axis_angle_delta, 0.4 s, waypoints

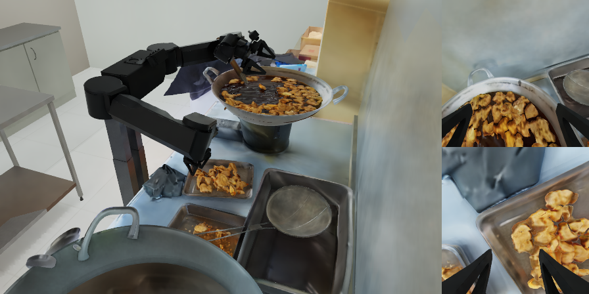R 253 -55 100, -8 -4 -100, 22 97 -6, 56. L 458 202 481, 94 0 -35, -12 -94 -31, 99. Camera 698 -1001 924, -28 78 -56, 94 34 0

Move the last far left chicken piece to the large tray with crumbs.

right position: -2.6 5.2 -1.4; rotation: 0.02 -0.40 0.92 4.8; gripper: 5.6
